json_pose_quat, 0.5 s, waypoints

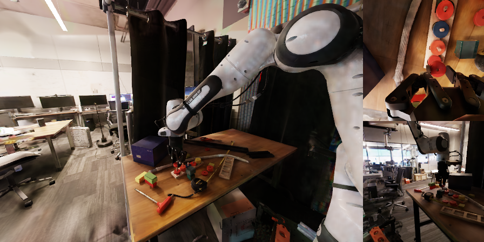R 588 93 72, 0 0 -100, -100 2 0, 36. Camera 135 471 457, 71 -66 -24, -69 -72 -3
{"arm": {"position": [0.588, 0.093, 0.072], "rotation": [0.001, -0.701, 0.714, 0.000], "gripper": 0.036}}

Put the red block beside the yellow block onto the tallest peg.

{"arm": {"position": [0.588, 0.093, 0.048], "rotation": [0.002, -0.701, 0.713, 0.001], "gripper": 0.000}}
